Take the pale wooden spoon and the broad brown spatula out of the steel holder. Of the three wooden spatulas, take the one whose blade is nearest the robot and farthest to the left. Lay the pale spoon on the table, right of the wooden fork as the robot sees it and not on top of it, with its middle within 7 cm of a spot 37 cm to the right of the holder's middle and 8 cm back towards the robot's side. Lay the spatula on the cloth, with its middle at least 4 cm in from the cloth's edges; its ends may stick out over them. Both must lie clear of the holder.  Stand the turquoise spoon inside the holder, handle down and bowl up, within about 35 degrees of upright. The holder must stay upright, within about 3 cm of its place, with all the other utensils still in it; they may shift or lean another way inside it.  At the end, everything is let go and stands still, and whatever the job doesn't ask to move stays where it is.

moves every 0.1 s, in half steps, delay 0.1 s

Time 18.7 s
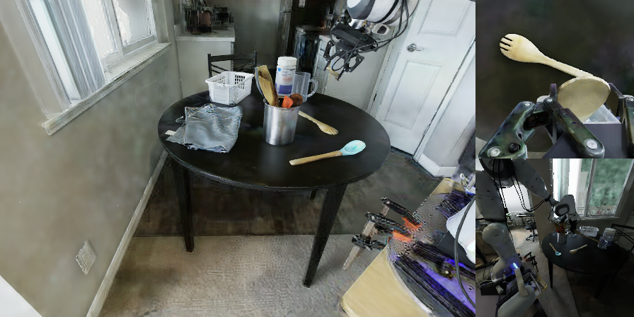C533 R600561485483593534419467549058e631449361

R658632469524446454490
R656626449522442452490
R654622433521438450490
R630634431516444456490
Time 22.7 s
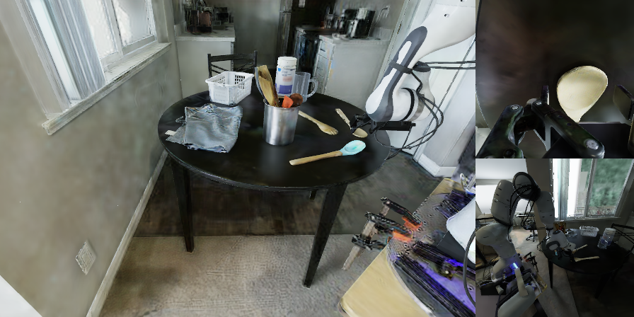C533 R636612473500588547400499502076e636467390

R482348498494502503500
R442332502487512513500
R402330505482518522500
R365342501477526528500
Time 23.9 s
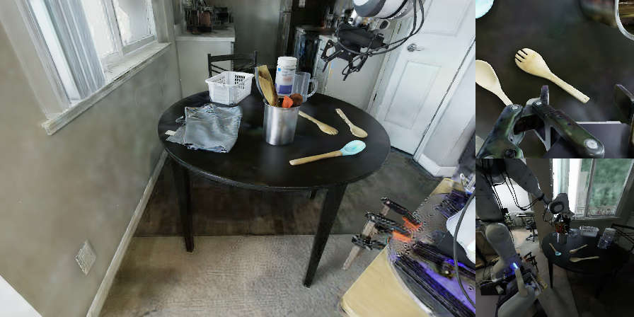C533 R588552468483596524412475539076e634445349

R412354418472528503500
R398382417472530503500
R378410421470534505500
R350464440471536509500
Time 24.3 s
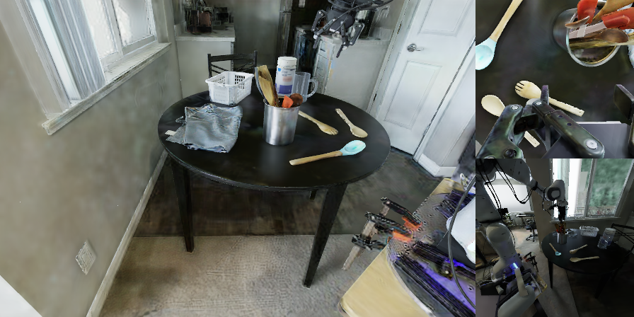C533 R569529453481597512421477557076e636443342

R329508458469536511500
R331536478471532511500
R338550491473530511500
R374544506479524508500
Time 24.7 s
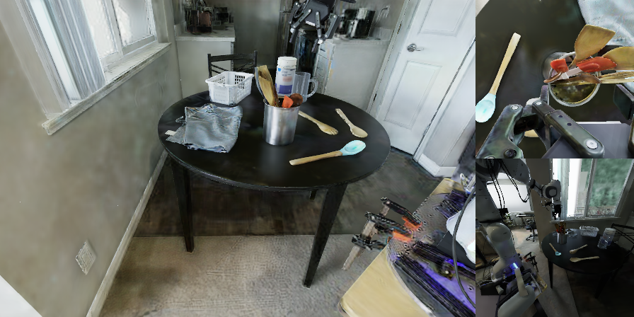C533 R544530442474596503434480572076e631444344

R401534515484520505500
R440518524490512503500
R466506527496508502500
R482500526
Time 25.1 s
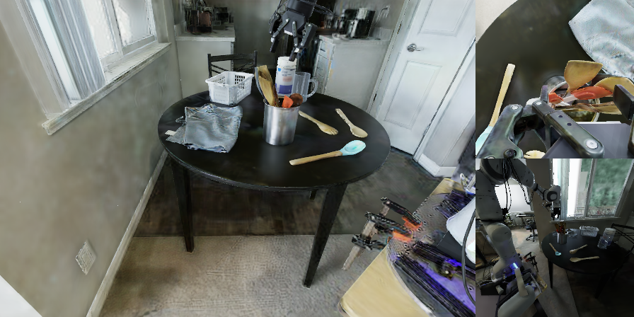C533 R534534442472596498439484578076e625446350

R488500523
R490500521
R492502521
R494504519
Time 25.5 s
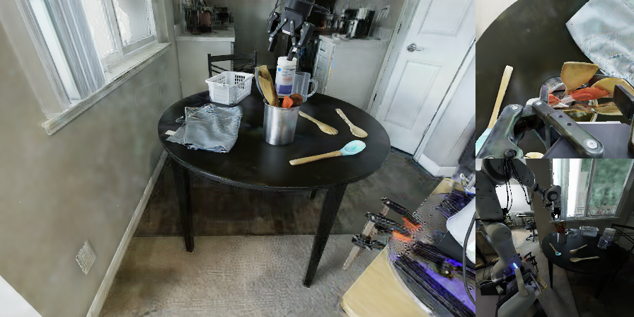C533 R533534442471596499440483578076e624447351

R495504515
R497504510
R498502504
hold
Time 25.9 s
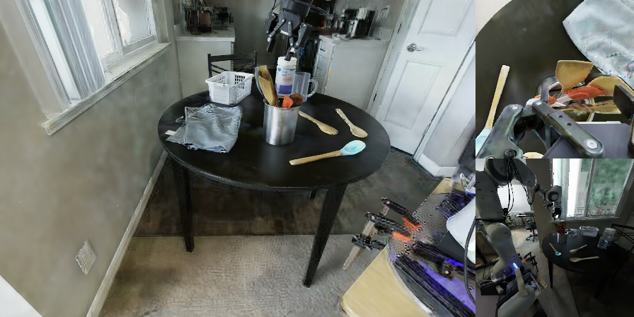C533 R532535445471596499441483579076e623447352

R502498496
R504496496
R504498496
R504498496
R504498496
R504498496
R504498496
R504498496
R504498496
R504498496
R504498496
R504500496
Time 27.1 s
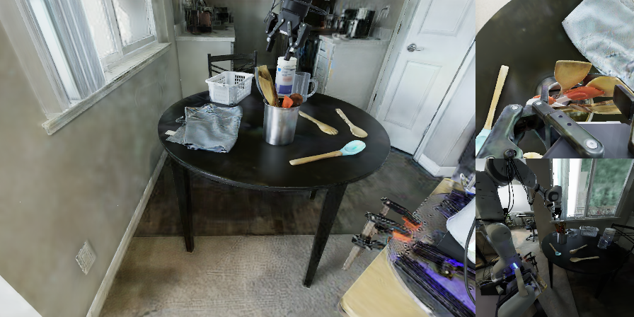C533 R532534445471596499441483579076e622447353

R504502498
R504502498
R502502498
R494524499500502498500
R484544500498504498500
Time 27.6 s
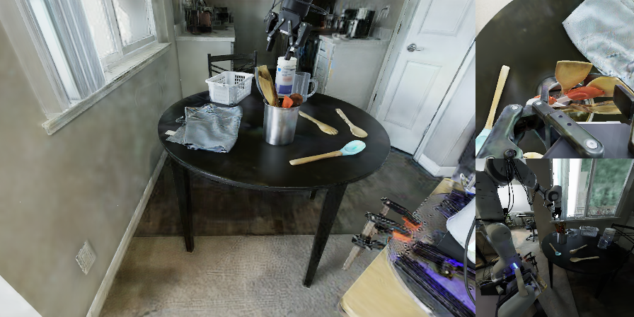C533 R532534444471596498441484579076e622447353

R470574503498506498500
R457598508500508498500
R451608513502506500500
R451608513
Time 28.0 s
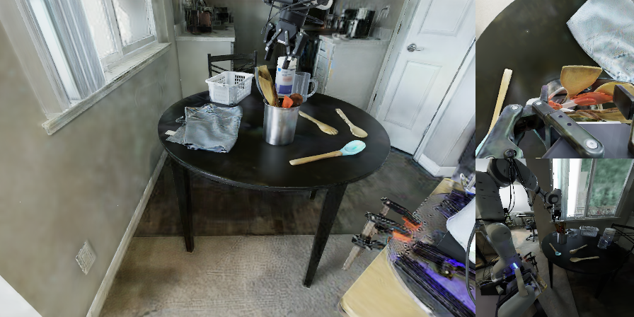C533 R530545443473596497443487581076e620449355

R459588512
R465566511
R473538511
R479518510
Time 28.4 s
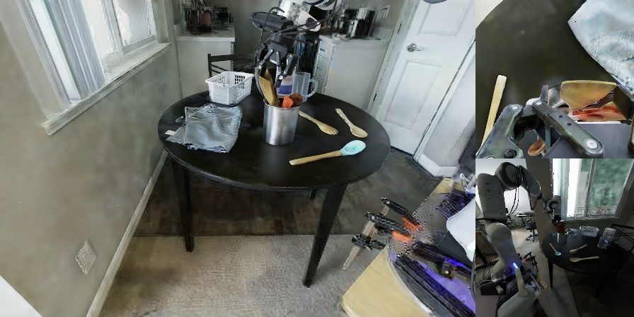C533 R526556443474596496443488581076e615451359

R483508508
R483504508
R486506505
R490508505
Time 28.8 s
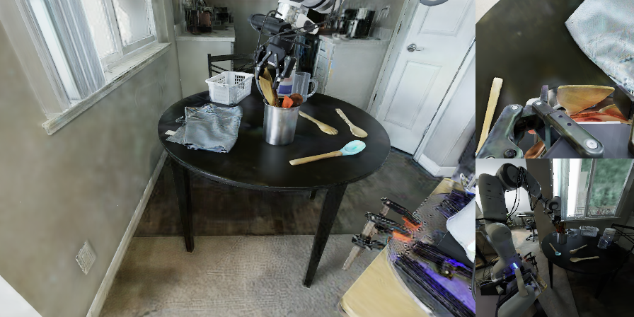C533 R525556444473596498443486581076e615452360

R496506504
R500504504
R502500504
R502498504
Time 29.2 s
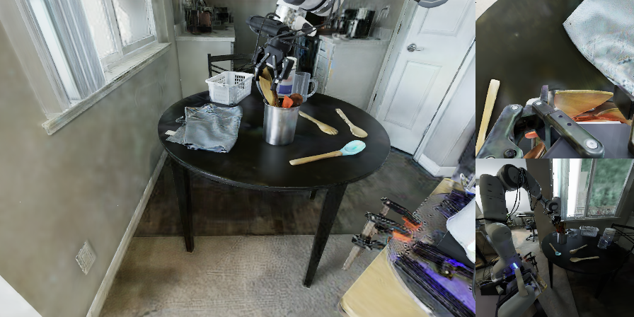C533 R524557444472596498444485581076e614452360

hold
hold
R498498500500500498460
R498498500500500500460
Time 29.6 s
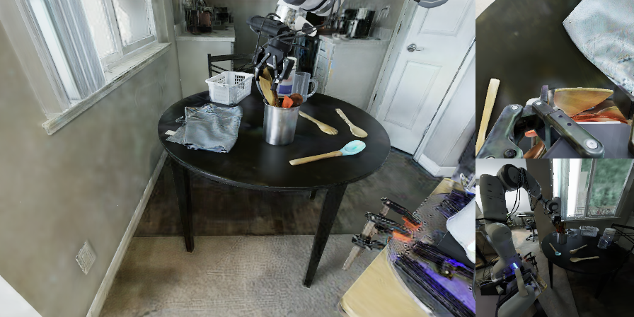C533 R524557445472596499444485581074e614452360

R498498500500500500460
R500498500500500500460
R500498500500500500460
R500498500500500500460
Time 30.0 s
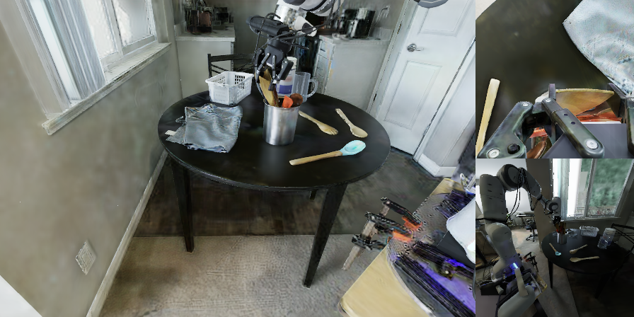C533 R524557444472596499444485581061e614452360

R500498500500500500460
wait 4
R495486494
R491474489
R480452478
R475432466
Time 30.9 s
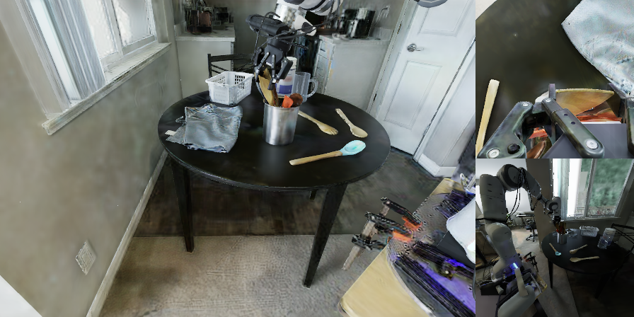C533 R523555444472596499444484581061e614452359

R467408453
R465392445
R462382439
R462380437
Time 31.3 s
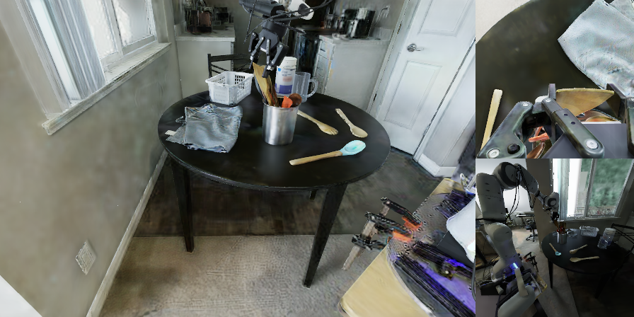C533 R516541438470595499444484581061e616450356

R462382437499500494490
R464384439499500492490
R464386441499500492490
R463388445501502492490
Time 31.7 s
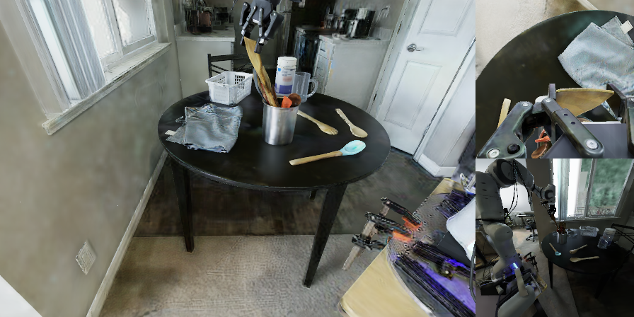C533 R508523429470595498444484581061e617448351

R461388447501502494490
R461388447501502494490
R477424466501502494490
R491458485501502494490
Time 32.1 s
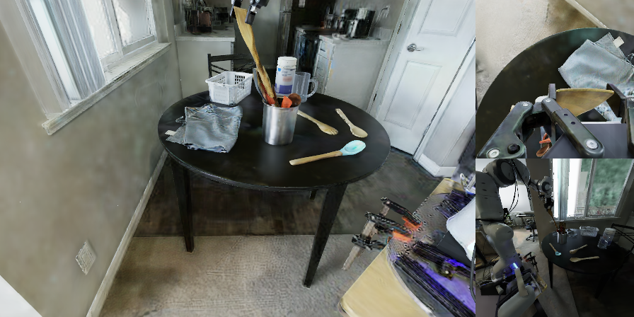C533 R502507421470595498444484581061e617448350

R502490500501502492490
R509506505501502492490
R507510507501500492490
R507510507501500494490
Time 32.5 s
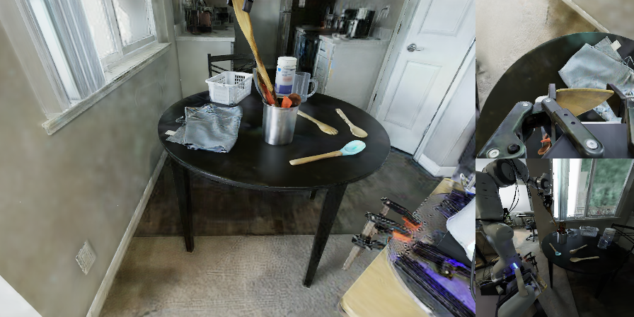C533 R501503419470596498444484581061e617448349

R503506506
R502504504
R500500502
hold
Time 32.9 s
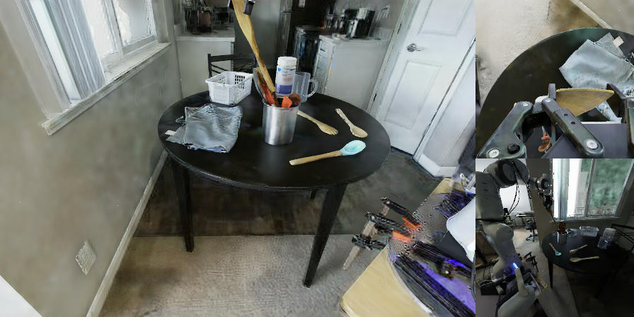C533 R501504420473596499444485581061e616448350

hold
hold
hold
hold
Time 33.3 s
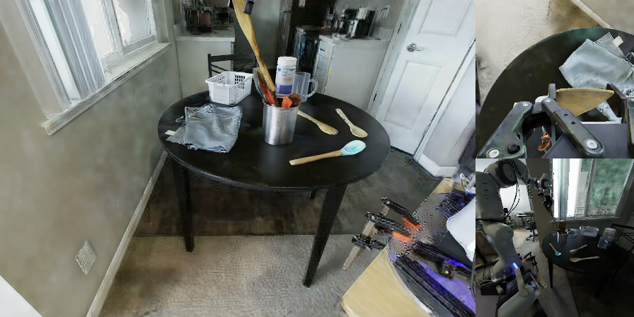C533 R501504420473596499444485581061e616449350

hold
R480502478
R460502458
R428526437510488497490
R405548427519476492490
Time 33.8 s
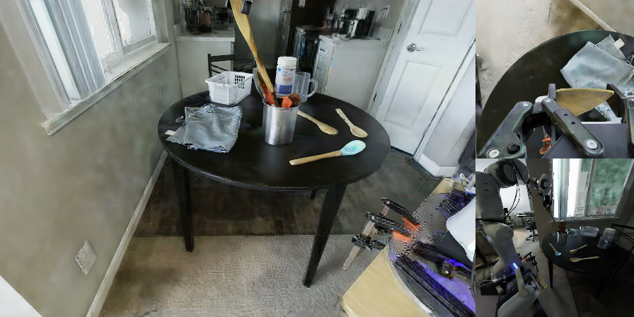C533 R499504417473596498443486581061e615449350

R416580458533458489490
R435604494541448488490
R463618530545438488490
R486626547547432487490
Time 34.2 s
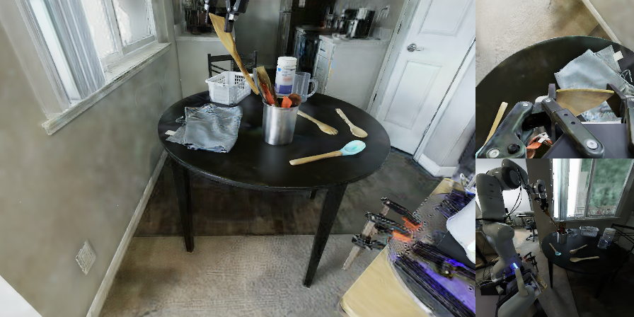C533 R488515410480598508428479566061e609451350

R499626550549430487490
R504624544549428485490
R506622538549426485490
R505620534549426483490
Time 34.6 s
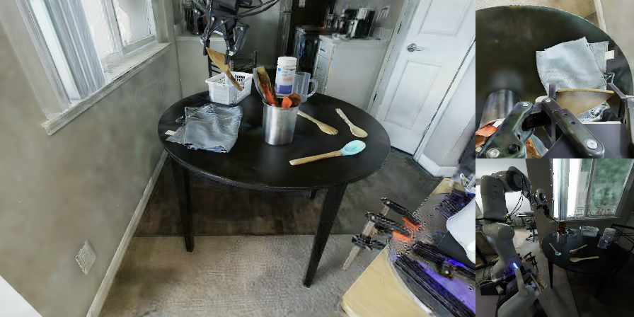C533 R486533419482595526410474534061e605453352

R507620533549426483490
R507622533549426483490
R507628533549424483490
R505632534547424484490
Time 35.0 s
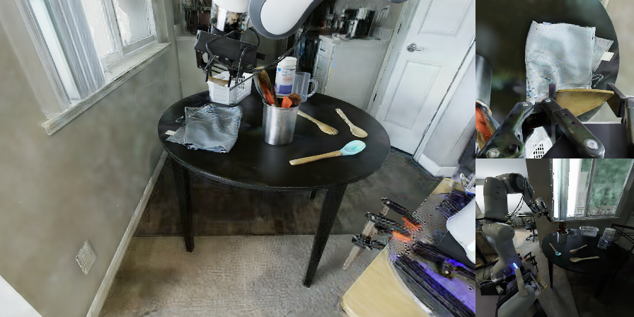C533 R487551427480588543402479496061e602456355

R504650538541430484490
R502666542537440486490
R498678546527452489490
R493682549519462492490
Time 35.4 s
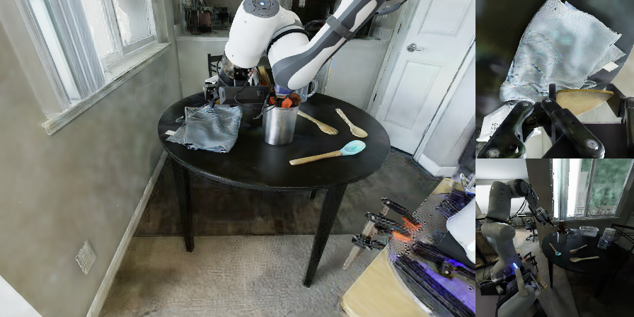C533 R489577437471578555409495460060e593465361

R482664542512472495490
R473646533508478497490
R469612513506484501490
R470582499504486502490
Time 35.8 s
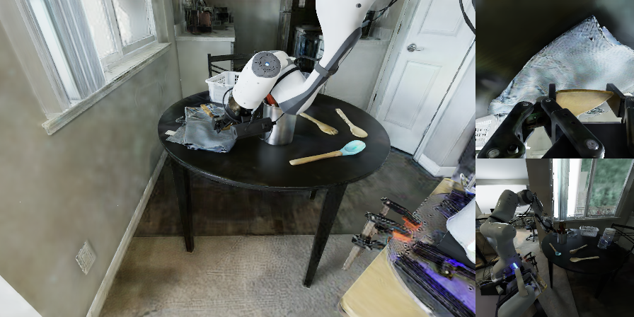C533 R490601444469576557412500452060e582478366

R475544490500490502490
R479518486498490502490
R487500485498492502490
R493496485498492502490
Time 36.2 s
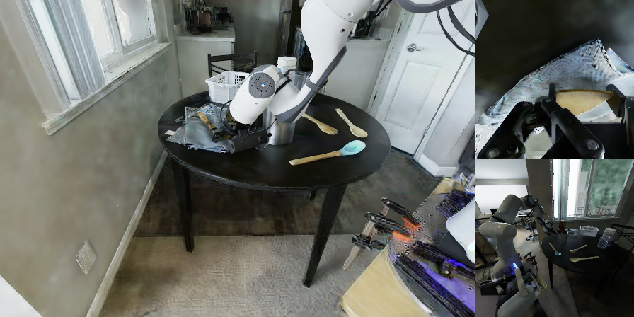C533 R488607445468575558413501451060e577485366

R496496482498492502490
R496498480496492500490
R498500484498494500490
R501502488
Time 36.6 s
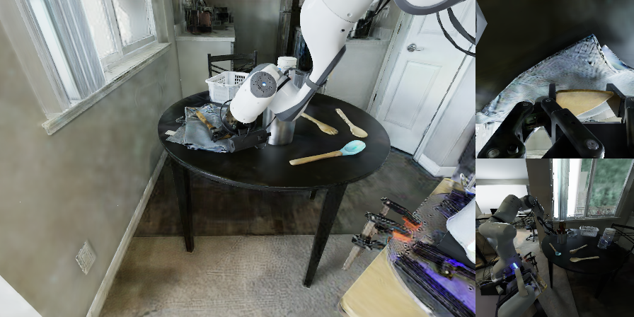C533 R487606444466575557414500449060e577485366

R503502494
R506502495
R506502497
R506500499
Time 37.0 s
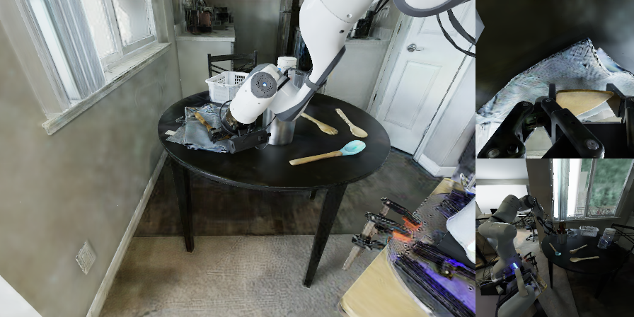C533 R486606443465575556415500448060e576486365

R506500499
R504500500
hold
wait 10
R502498500500500500518
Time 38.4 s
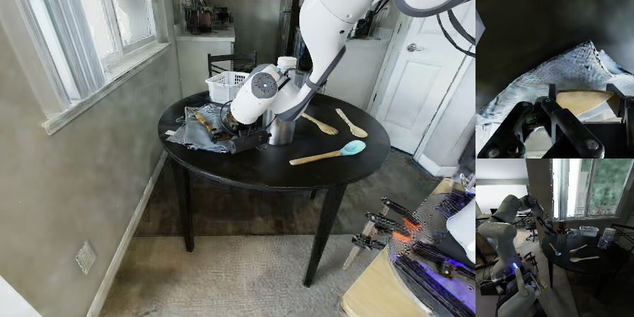C533 R487607443465575556415500448060e576486365

R502498500500500500518
R502498500500500500518
R502498500498500500511
hold
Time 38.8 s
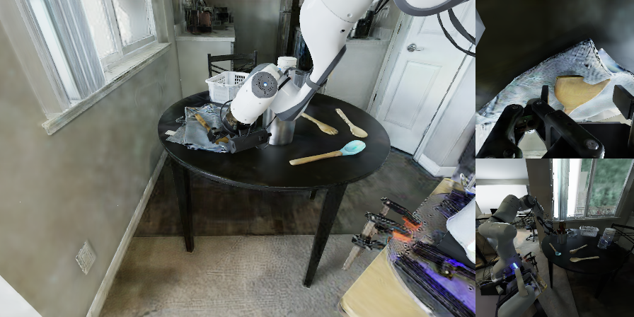C533 R487606443465575556415500448078e576485365

hold
R500504498
R498504496
R498504496
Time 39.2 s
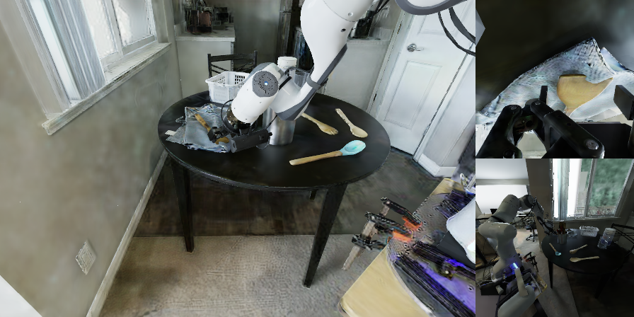C533 R487606444465575556415499448077e576485365

R498502498
hold
hold
hold
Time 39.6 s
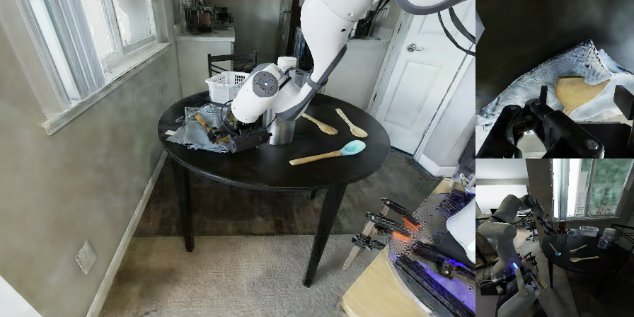C533 R487606443465576555415499448077e576485365

hold
hold
hold
R506478483498502498500
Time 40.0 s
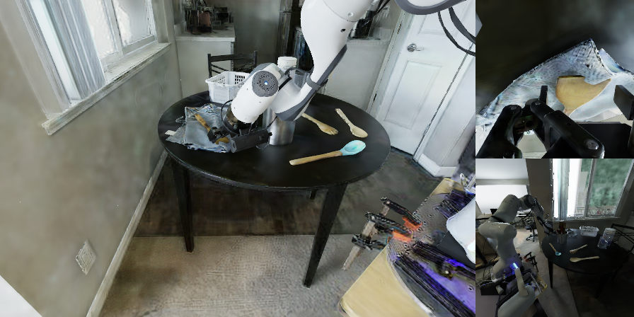C533 R487606443465576555415499448077e577485365

R515456466494506499500
R542420438486514497500
R570390417480520496500
R615380405469530493500
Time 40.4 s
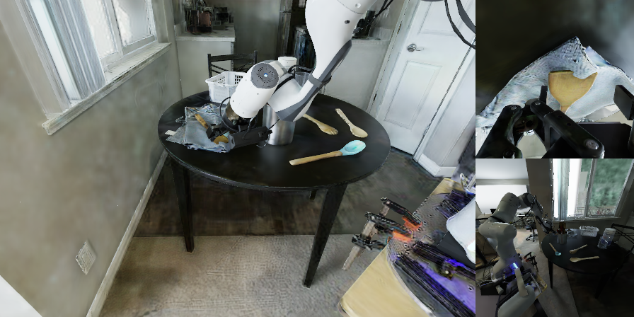C533 R487601439466578552413495450077e581479364

R655382397459536490500
R694406401451542487500
R718430409444546485500
R729456420440548486500
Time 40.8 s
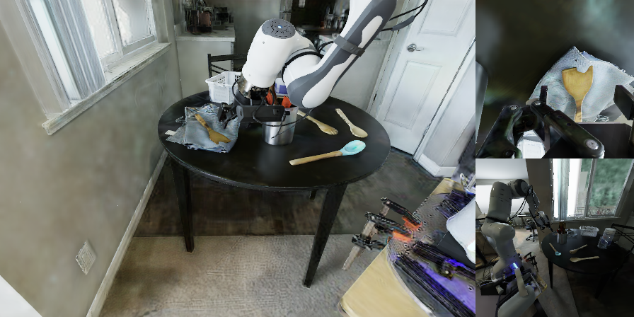C533 R503585427475589539406487469077e598461360

R732470426438550486500
R727480436439550490500
R720482443439552492500
R711486458440556498500
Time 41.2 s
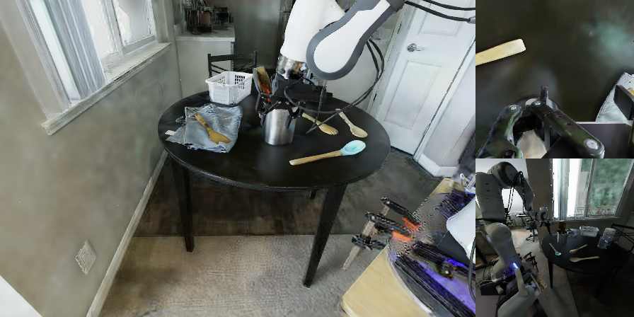C533 R535581418487598513401487499077e617449353

R702490469442558502500
R694496490445560509500
R687504506447562513500
R681512527450566519500
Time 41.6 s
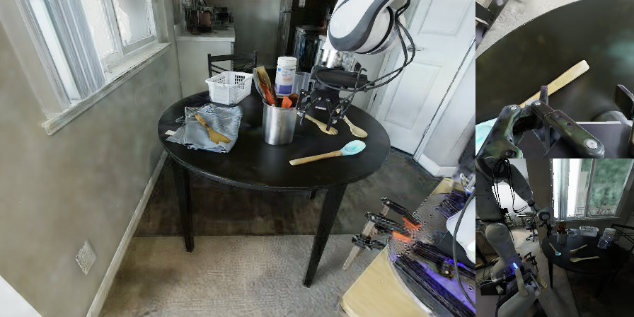C533 R569582416483597485407489534077e629445347

R673520542452568523500
R664528559454570526500
R658536573456570528500
R653544586456570528500
